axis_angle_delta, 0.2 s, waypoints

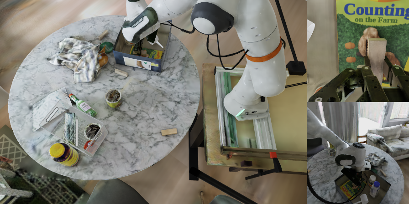R 526 -296 44, -2 3 -100, 15 99 2, 25. Camera 395 498 992, 3 -45 -89, -100 -7 0

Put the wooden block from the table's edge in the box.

position: 0.6 -0.8 -1.0; rotation: -0.82 -0.57 -0.07 1.6; gripper: 0.0
